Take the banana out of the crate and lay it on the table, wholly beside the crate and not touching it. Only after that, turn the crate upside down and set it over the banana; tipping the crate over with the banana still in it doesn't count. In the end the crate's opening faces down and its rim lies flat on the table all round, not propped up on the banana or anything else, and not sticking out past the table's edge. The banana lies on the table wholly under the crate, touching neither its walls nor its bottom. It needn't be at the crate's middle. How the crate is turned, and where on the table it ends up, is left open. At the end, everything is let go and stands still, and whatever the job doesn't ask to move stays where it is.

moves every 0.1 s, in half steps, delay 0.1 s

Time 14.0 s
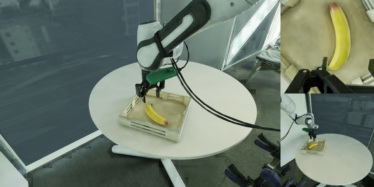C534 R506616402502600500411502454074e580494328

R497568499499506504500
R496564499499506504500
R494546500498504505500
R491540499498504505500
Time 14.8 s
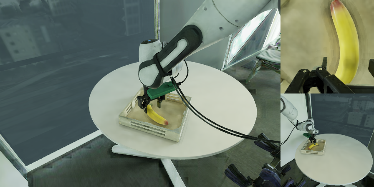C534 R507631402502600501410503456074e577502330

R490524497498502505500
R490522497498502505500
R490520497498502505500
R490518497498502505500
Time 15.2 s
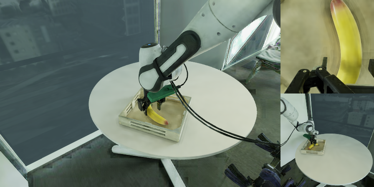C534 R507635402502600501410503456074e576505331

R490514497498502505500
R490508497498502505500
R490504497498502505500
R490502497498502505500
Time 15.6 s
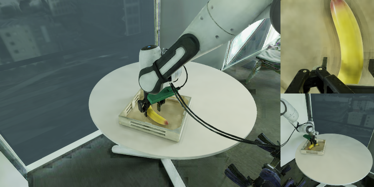C534 R507636402503600501410503456074e576506331

R490502497498502505500
R492502496496504506500
R494502496498502505500
R495502498
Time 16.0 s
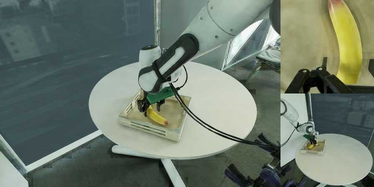C534 R506636402501600501410502457074e575506331

hold
hold
hold
hold
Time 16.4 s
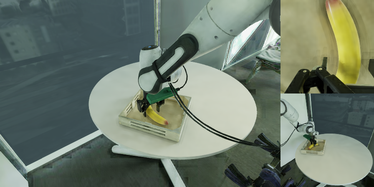C534 R506637402500600501409501458074e575506331

hold
hold
hold
R502500499498500501460
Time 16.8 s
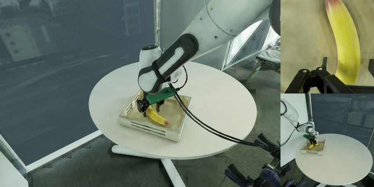C534 R505637402500600501410500457074e575506331

R502498499498500501460
R502498499500500500460
R502498499500500500460
R501498497500500500460
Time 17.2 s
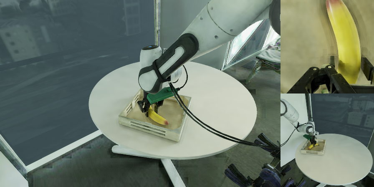C534 R506637402500600500410500457046e576506331

R501498497500500500460
R501500497500500500465
R501500497500500500465
R501500497500500500465
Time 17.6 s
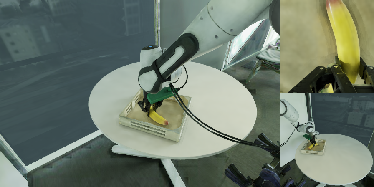C534 R506637402500600500410500457034e576506331

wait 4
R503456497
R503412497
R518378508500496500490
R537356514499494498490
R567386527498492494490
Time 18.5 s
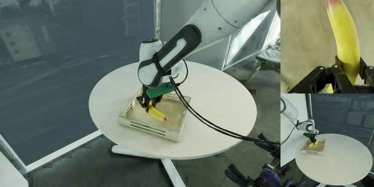C534 R504628404498600501410498456032e578501330

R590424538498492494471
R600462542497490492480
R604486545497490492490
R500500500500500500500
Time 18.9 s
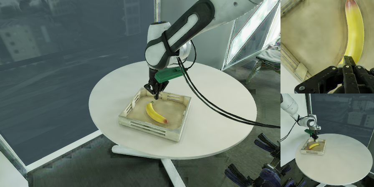C534 R514616410497600501412498452002e583492330

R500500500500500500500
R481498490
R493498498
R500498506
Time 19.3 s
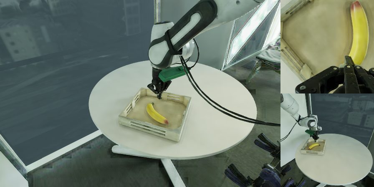C534 R516617410497600500413497451000e585492331

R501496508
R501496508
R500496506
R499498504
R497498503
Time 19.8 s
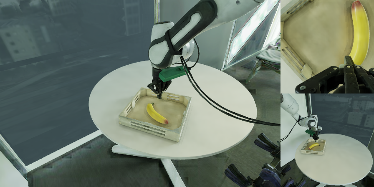C534 R516616410497600500413498451000e585492331

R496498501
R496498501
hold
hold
